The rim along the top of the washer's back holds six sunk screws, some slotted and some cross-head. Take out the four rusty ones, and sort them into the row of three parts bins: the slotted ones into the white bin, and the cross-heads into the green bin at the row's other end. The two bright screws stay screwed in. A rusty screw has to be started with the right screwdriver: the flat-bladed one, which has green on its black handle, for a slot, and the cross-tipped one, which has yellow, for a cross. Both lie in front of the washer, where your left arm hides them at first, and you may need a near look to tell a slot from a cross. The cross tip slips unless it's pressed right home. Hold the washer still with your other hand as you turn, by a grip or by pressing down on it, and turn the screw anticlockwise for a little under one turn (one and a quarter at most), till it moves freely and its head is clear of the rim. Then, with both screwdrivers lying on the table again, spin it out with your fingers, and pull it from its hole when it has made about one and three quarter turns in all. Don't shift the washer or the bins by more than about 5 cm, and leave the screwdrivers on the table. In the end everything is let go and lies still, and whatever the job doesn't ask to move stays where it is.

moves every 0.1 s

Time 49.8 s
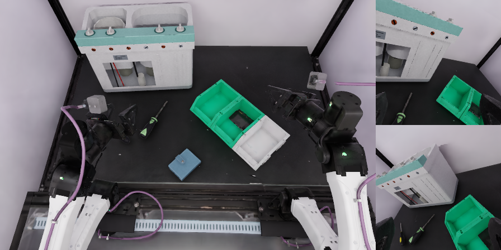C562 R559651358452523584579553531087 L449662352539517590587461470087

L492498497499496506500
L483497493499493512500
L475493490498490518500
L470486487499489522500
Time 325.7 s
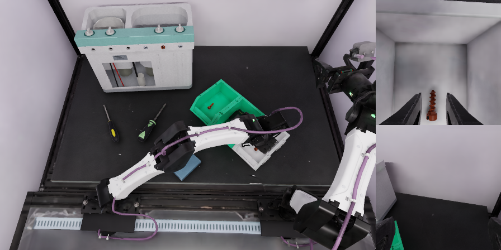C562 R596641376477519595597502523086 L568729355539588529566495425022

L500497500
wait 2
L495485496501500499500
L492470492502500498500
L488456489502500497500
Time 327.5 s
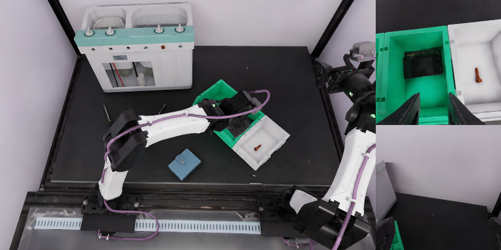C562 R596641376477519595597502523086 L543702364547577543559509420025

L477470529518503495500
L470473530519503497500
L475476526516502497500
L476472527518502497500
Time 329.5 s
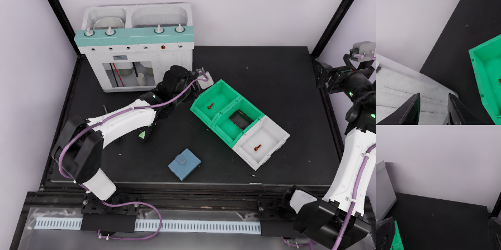C562 R596641376477519595597502523086 L502684396541543580546567441025

L464474515527488512500
L464474514527487513500
L463474514526485514500
L462474512525484515500
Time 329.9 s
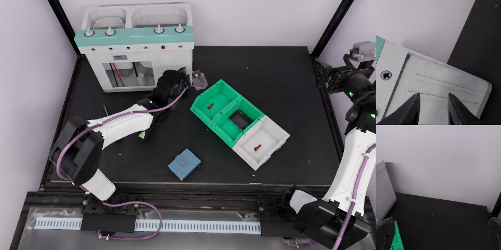C562 R596641376477519595597502523086 L493681401527529592536585462025

L461474512524484516500
L461475511523483516500
L461477510521483517500
L463481510519483518500
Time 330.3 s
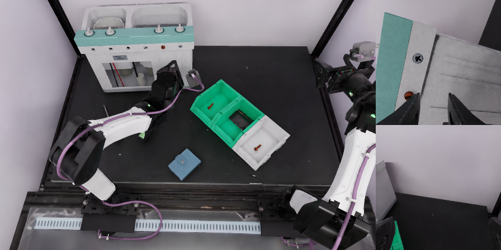C562 R596641376477519595597502523086 L484675404512514598523596483025

L465485511517483520500
L470492515513486521500
L476496515510488521500
L481497513507491518500
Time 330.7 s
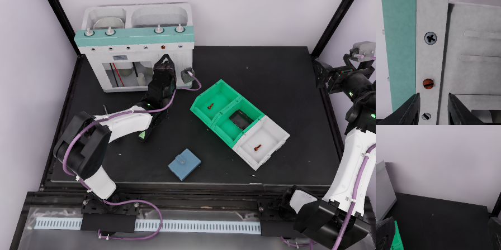C562 R596641376477519595597502523086 L477674409499505600503600495025

L488495511506494515500
L492492510505496511500
L494490510505497509500
L496488510505498507500
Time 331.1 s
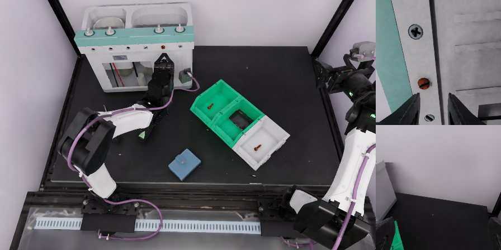C562 R596641376477519595597502523086 L475675412496505600489599495025

L496488510505498507500
L497490510504499506500
L498491508504499504500
L499492505504499501500
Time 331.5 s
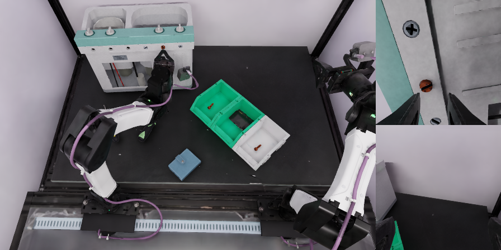C562 R596641376477519595597502523086 L474674414494503600480598495025

L500492502504500499500
L500492502504500498500
L500491501504500497500
L500491501504500497500
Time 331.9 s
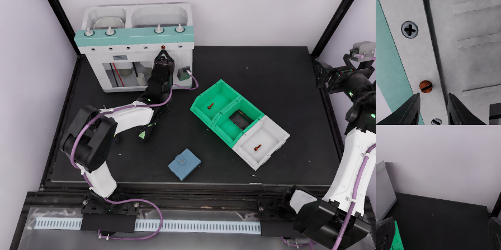C562 R596641376477519595597502523086 L474674415494503600479598496025

L500492501504500497500
L500494501503500497500
L500497501
hold
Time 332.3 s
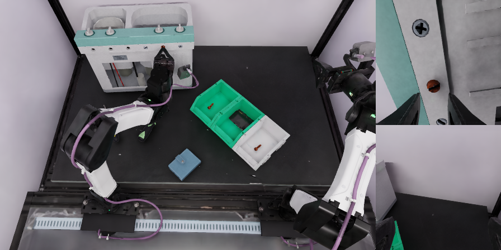C562 R596641376477519595597502523086 L474672415494500600481598499025

hold
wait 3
L500501504
L500501507
L500500509
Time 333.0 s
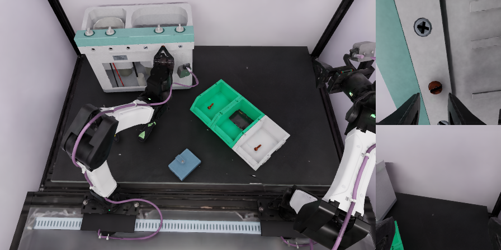C562 R596641376477519595597502523086 L473672416494499600482598500025

L500501509
L501502509
L501503507
L501504506
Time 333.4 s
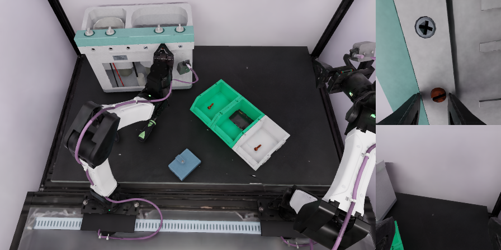C562 R596641376477519595597502523086 L473671419493498600482598500025

L501504505
L501504503
L501505502
L501506500
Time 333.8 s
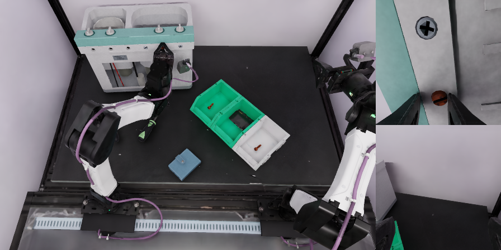C562 R596641376477519595597502523086 L473671420494498600482598501025

L501506500
L501506500
L501506500
L501506500
L501506501
L501505501
L501506500
L501506500
L501506500
L501506501
L501506499
L501506498
L501505498
L501505498
L501506499
L501505501
L501506501
L501505501
L501506501
L501506501
L501505501
L501505501
L501505501
L501505501
L501505501
L501505501
L501506501
L501505501
L501505501
L501506499
L501506497
L501506497
L501506498
L501506499
L501506500
L501506500
L501506500
L501506500
L501506500
L501506500
L501506500
L501506500
L501506500
L501506500
L501506500
L501506500
L501506500
L501506500
L501506501498501501491
L501506501498501501491
L501505501498501501478
L501502501499501500483
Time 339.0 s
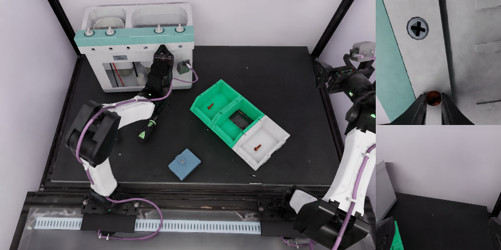C562 R596641376477519595597502523086 L473672420493500600481598499013

L501501501500501500488
L501501501500501500489
L501501501500501500489
L502500500501502478490
L501501500502502455490
L501500500503502436490
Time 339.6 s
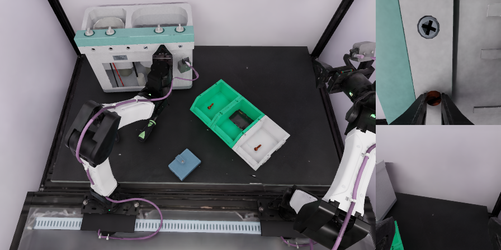C562 R596641376477519595597502523086 L473672420493500600501600500013

L501500500504502425490
L501500500505502420490
L501500499505502417490
L501499499505502416490
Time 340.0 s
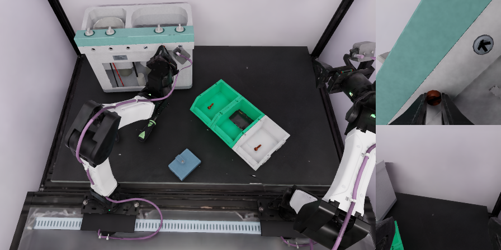C562 R596641376477519595597502523086 L473672420494501600566575504013

L501498499505502415490
L500498499505502415490
L500498499506502415490
L500497499506502415490
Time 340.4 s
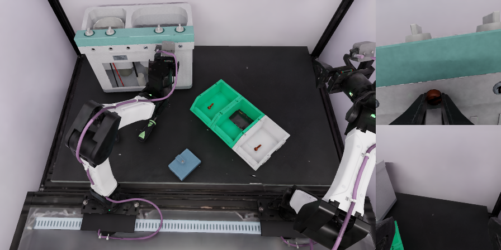C562 R596641376477519595597502523086 L473673420494501600600507506013

L499497499506502415490
L499497499505501415490
L498497499505501416490
L498497499505501416490
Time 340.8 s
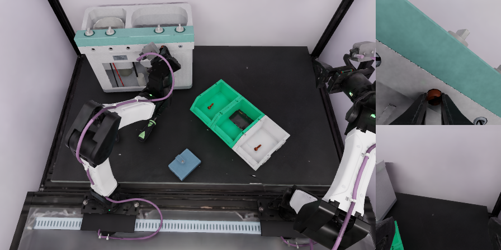C562 R596641376477519595597502523086 L474673420495500600576435504013

L497497499505501416490
L497498499505501416490
L496498498504501416490
L496499499503500439514
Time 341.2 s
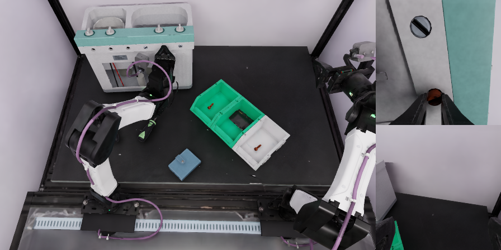C562 R596641376477519595597502523086 L474673419495500600509400500013

L496500499502500461510
L496500499501500481508
L496500498500499491500
L498500497500499496500
